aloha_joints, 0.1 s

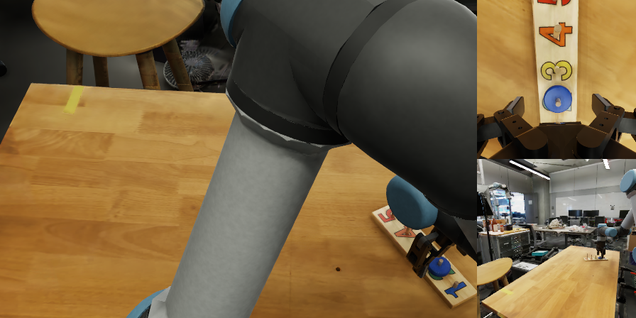R joints -230 -68 124 -146 -90 -83, 413 -277 35, 0 0 -100, 55 -83 0, 85. Camera -194 -3 865, 69 7 -72, 10 -99 0
[-4.006, -1.187, 2.165, -2.549, -1.569, -1.452, 1.00]

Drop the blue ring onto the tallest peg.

[-4.006, -1.182, 2.166, -2.554, -1.569, -1.452, 1.00]
